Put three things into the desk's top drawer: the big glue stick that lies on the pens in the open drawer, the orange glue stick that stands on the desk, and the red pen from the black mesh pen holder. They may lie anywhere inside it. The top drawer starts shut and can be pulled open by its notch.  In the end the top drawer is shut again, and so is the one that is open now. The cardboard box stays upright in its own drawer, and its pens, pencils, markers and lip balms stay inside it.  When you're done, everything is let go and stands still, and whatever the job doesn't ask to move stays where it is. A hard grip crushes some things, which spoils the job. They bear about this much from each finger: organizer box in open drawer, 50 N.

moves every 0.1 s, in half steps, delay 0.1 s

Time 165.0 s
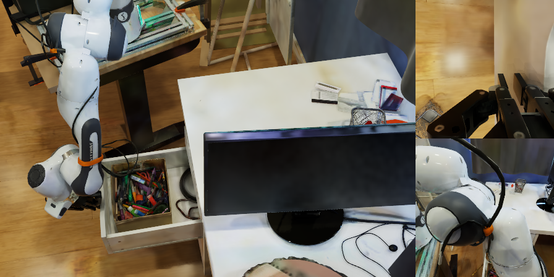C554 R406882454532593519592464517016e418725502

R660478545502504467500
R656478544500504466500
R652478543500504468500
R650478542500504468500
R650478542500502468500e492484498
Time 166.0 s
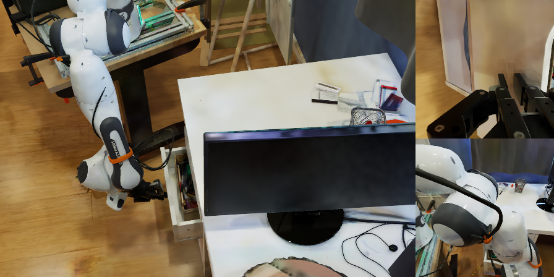C554 R465880465567573516571431513016e421725502

R619504541501502477500
R590506533500500485500
R567508526500500494500
R544510520
R528510517
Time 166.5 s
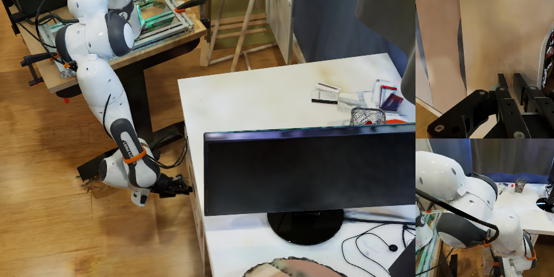C554 R486879470576563514562423511016e423729503

R516510516
R512510516e527500500
R512510516e527500500
R511510518
R510508520501494503500
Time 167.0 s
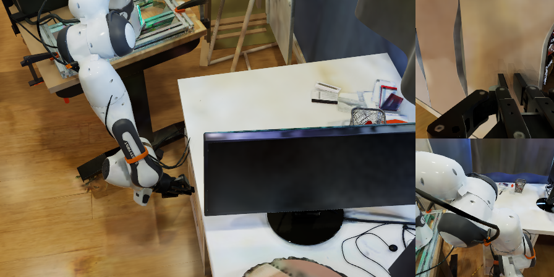C554 R487880469576564513563423511016e424729503

R510508520501492503500
R510508520501492503500
R510508520501492503500
R510506520502494501500
R510504520
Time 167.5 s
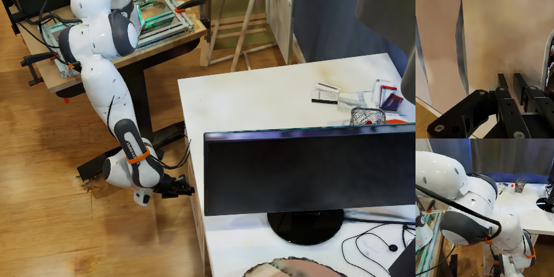C554 R487880469575565513564424512016e425729503

R510500520
R510500520
R510500520
R501496517503496499507
R491492516503496499507
R467480510503496497524
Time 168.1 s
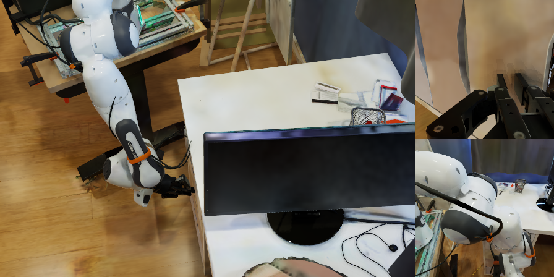C554 R487881469575565513564424512020e426729503

R446468504503496497519
R419456497503498497536
R398448490503498499527
R382442489502498501536
R376442494502498501527
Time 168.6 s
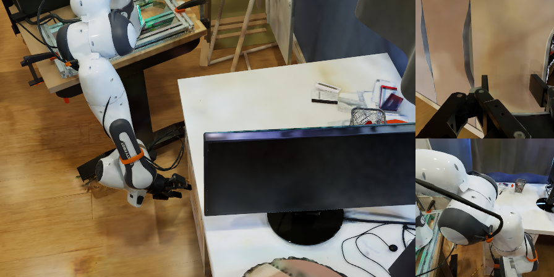C554 R481878468576564514563423512059e424727502

R392448501502498501524
R411456509502496501515
R438468516504496501505e475458494
R456476519503496503500e487466496
R466482521503496503500
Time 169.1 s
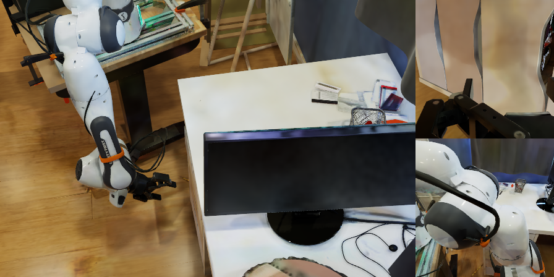C554 R468873464577563513562422512088e418722501

R469486519503496505500
R467486517503496505500
R466486514
R471486512
R480488508
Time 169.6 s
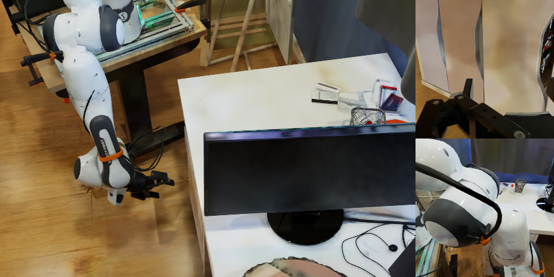C554 R466872466576564514563423512088e418720501

R491492508
R498496506
hold
hold
R501504496
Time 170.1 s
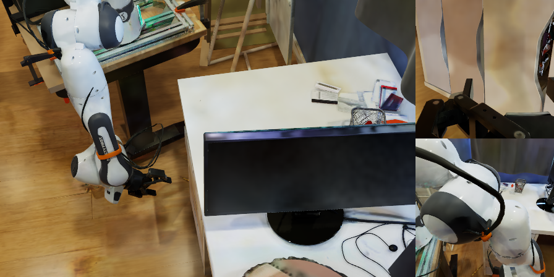C554 R464870467575565516564424513088e417717501

R502504494
R502504494
R502504494
R502504494
R502504494
R502504494
R504504495
R503504497
R501506496
R501506498
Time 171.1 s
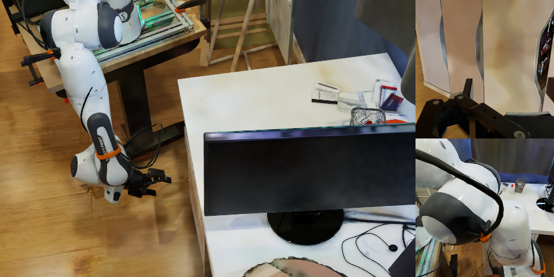C554 R464870467575564515563423512088e417717501

R501506498
R500504500
hold
hold
hold
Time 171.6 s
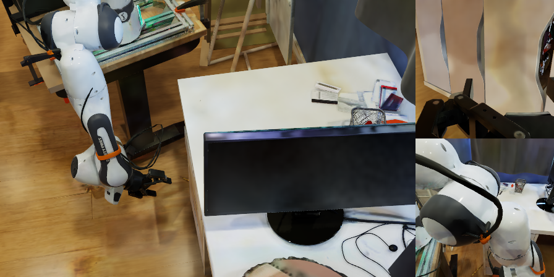C554 R464871467575564515563423512088e417718501

hold
hold
hold
hold
hold
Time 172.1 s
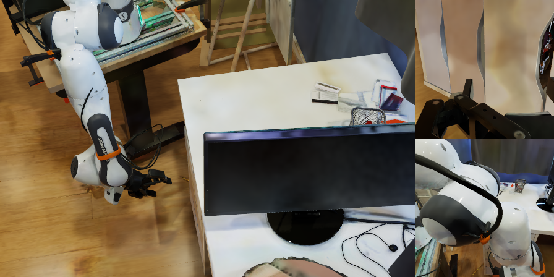C554 R464871467575564515563423513088e417718501

hold
hold
hold
hold
hold
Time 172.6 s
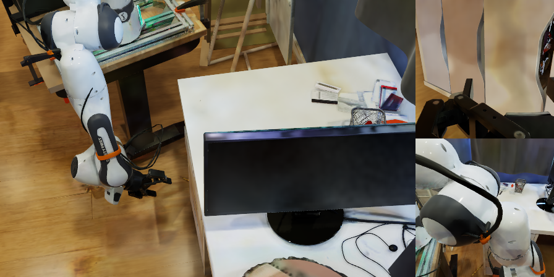C554 R464871467575564515563423513088e417718501

done
